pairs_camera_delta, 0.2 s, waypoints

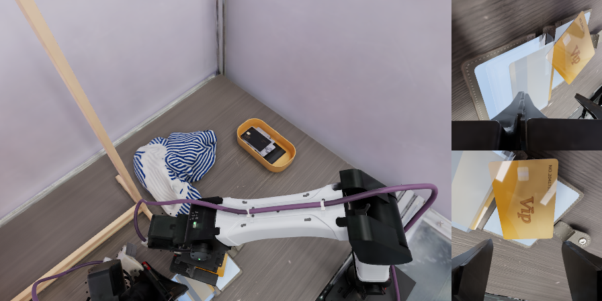R -25 253 670, -10 49 86, 26 -82 50, 65. L -103 314 663, 42 -4 91, 57 -77 -30, 0. Camera 759, 0 -54 -84

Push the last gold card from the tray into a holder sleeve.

R: position x=+11 y=+7 z=+12 rotation rx=+0.8 ry=+1.9 rz=-3.9 grip=+1 | L: position x=-1 y=+8 z=+3 rotation rx=-2.0 ry=-1.4 rz=+0.2 grip=+1
